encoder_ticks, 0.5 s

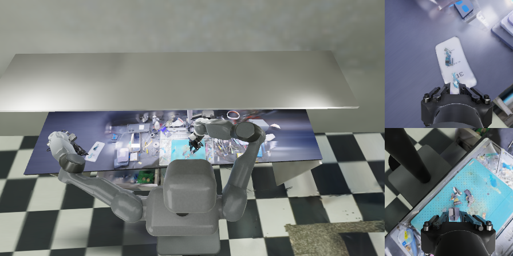R joints 48 68 -108 91 41 2 -53, 418 -45 33, -19 19 -96, 70 71 0, 27. L joints -47 -28 137 -36 -65 1 64, 411 729 46, 9 -8 -99, -64 -76 0, 22. Camera -81 -47 1355, 47 0 -88, -1 -100 -1
2599,2817,817,3081,2510,2075,1450,27,1515,1725,3602,1638,1309,2063,2779,22

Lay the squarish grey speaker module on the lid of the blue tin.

2610,2813,821,3085,2517,2075,1442,17,1515,1725,3602,1638,1309,2062,2780,21
